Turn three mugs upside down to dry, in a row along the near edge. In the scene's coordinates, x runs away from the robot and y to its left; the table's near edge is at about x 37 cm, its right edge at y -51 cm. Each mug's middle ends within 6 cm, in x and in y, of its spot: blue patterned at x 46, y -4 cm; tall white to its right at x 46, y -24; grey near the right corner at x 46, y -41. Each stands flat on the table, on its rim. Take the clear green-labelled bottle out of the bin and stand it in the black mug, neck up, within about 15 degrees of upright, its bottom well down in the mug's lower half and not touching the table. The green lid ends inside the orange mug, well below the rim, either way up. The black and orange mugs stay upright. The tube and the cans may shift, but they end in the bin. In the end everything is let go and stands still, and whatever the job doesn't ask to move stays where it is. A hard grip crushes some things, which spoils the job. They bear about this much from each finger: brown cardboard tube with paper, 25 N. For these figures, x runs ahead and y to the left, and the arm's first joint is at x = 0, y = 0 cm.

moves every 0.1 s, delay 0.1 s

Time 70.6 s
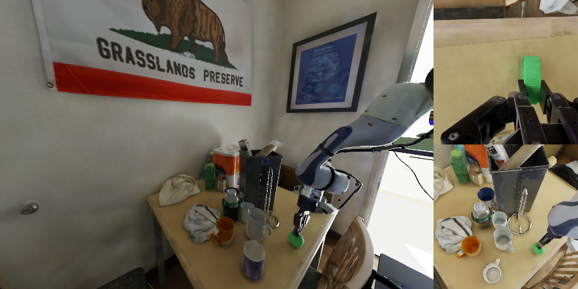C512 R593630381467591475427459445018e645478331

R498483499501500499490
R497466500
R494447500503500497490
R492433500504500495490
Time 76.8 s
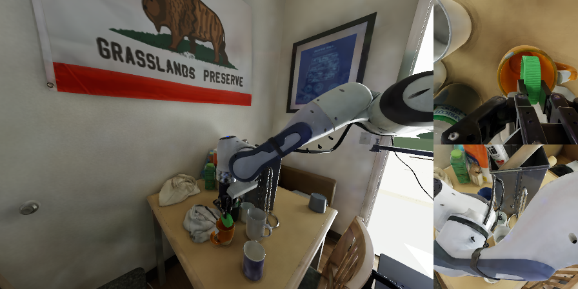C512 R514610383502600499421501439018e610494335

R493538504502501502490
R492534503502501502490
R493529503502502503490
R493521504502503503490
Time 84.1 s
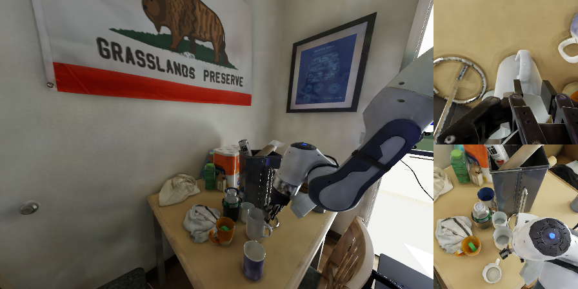C512 R558606376486597521417500445028e634469308

R500499498
R498500499
R498501500
R498501500
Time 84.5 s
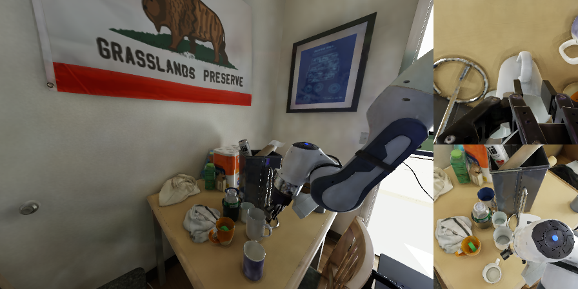C512 R559606375486597522417501445028e635469307

R499501501
R499501501
R499501501
R498501500
R498501500
R498501500
R497515504500500500526
R495526506500499500526
R494530508500499501523
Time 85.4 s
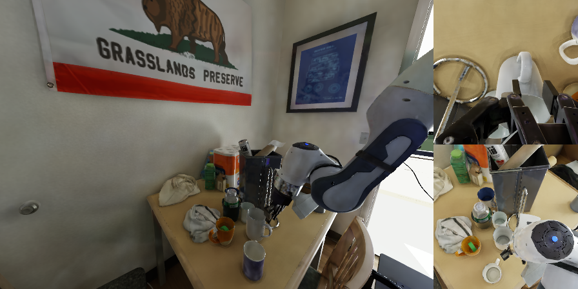C512 R559607375487596523417502444041e634469309

R493533509499500501513
R492530509
R491527508
R491521507
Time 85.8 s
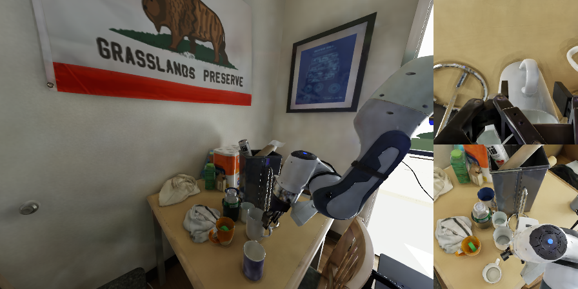C512 R559615377486597522417500445054e632472316

R492518507
R493515506
R494514506
R495513506
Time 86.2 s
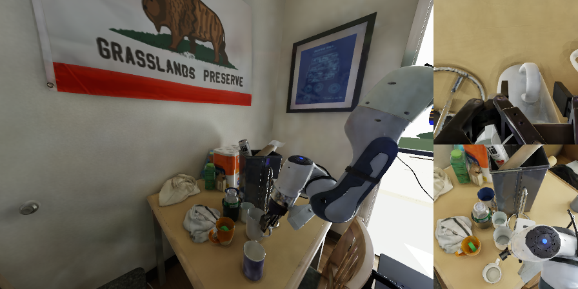C512 R557619378486597521417500445054e629475320

R495514506
R496513506
R496510505
R497507504
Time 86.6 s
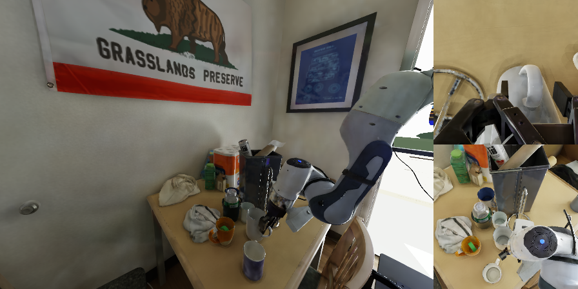C512 R557621378486597521417500445054e628476322

R497505504
R498504503
R498504503
R498504502
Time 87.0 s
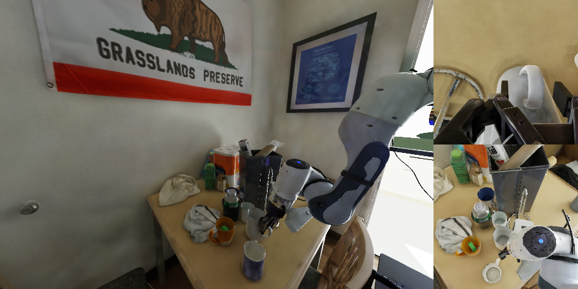C512 R557622379486597522417500445054e627477323

R498503502
R499501501
hold
hold
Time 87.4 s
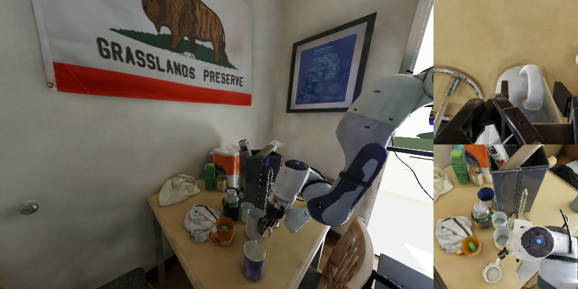C512 R556623379486597522417500444054e626477323

hold
hold
R501499500500499500460
R501499500500499500460
R501499500500499500460
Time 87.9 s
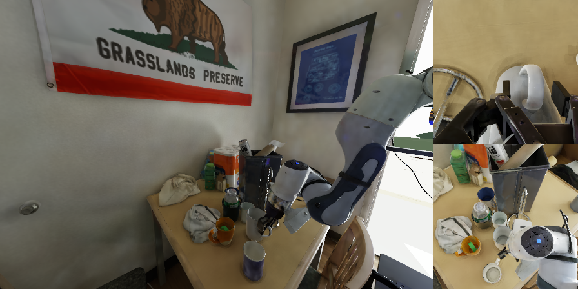C512 R556623379486597522417500444041e626477323

R501499500500499500460
R501499500500499500469
R501499500500499500479
R501500500500499500486
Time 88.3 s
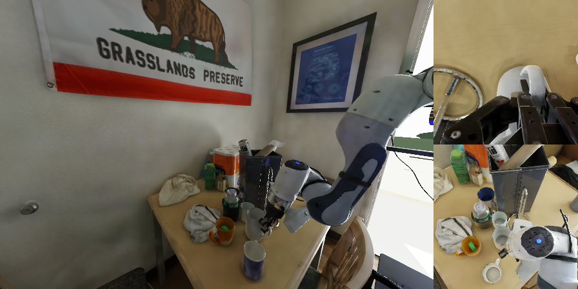C512 R556623379486597522417500444013e626477323

R501500499500499500487
R501500499500500500487
R501500499
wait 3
R505491497498497498490
R510483495495494496490
